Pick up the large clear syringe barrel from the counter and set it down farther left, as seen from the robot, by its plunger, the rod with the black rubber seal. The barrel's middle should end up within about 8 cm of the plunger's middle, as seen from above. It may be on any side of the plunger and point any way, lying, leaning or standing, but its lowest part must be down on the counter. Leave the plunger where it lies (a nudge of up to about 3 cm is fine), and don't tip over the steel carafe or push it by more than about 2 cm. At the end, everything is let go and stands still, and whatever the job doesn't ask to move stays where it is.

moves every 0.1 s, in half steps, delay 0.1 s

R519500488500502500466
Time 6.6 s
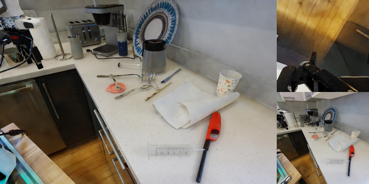C534 R376575415498600508416494554088e344479299

R539502476500504500466
R574502450500510500468
R604502430498514499478
R630502408498520499488
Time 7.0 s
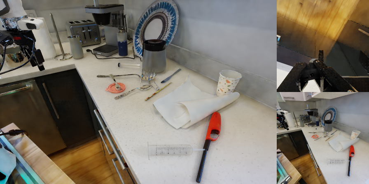C534 R383576412498600507419494558055e343479298

R642500396498524499500
R644500388498526499500
R642500387497528501500
R639500388497528501500
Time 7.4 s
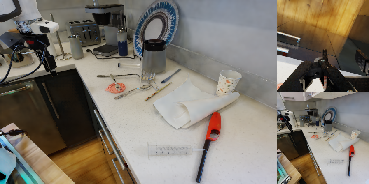C534 R402577401499600507427494568053e341480298

R638500390496528500500
R640502391495528502500
R643504395495528502500
R648502400495528502500
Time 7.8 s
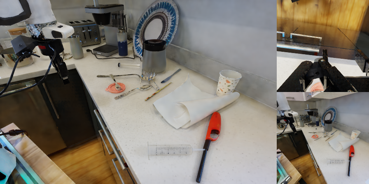C534 R425577383500600506440495580053e339479301

R654502406495528502500
R661504407495528502500
R662506408495528502500
R665508407495528502500
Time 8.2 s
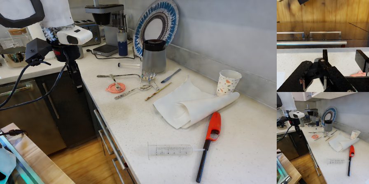C534 R446577368500600506454495589053e346476309

R666508406495526502500
R667508404493526501500
R668508402492528502500
R668508402492528502500
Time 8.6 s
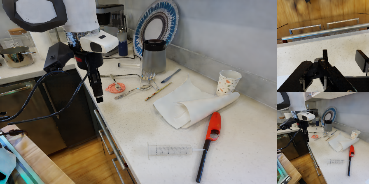C534 R467578354501600505468496595053e359473317

R670510403494528503500
R670514408496528502500
R669516409496528502500
R663522411496528502500
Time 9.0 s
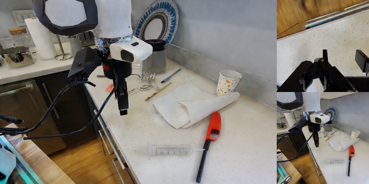C534 R489579340501600502484498599053e376473326

R659528413495526504500
R639534425497520505500
R622538436497514505500
R594538452499508506500
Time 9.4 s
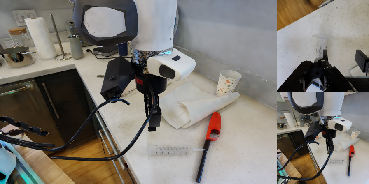C534 R507582329502600500495500600053e392477332

R573534465500504504500
R545522482
R526508491
R513498498
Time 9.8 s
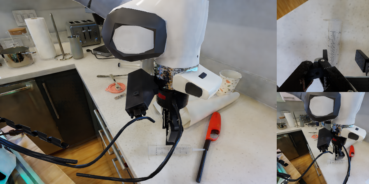C534 R517588323501600499499501600053e403483336

R504492500
R502492501505498503500
R500494500504498505500
R501496498
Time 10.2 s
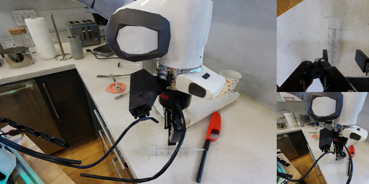C534 R518588323501600499498501600053e404484336

hold
hold
hold
hold
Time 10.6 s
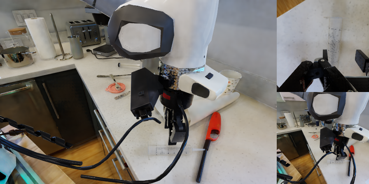C534 R518588323499600500498500600053e405484336

hold
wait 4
R502522497
R508542491501502498500
R508544491
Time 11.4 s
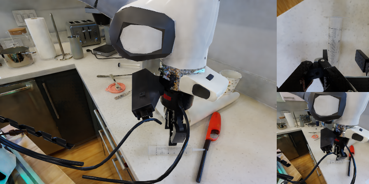C534 R518589323499600500498500600053e406485337

R510554490499504497500
R511554493
R511552497
R508548498
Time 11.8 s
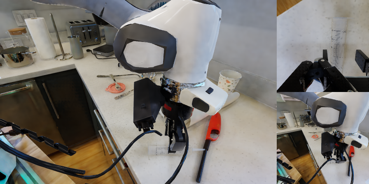C534 R519595322498600500500500600053e409487337

R505540498
R504534500
R503530499
R502522501
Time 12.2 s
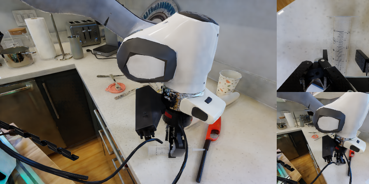C534 R519600321497600500500500600053e411489338

R502522501
R502522501
R502524501
R502520501
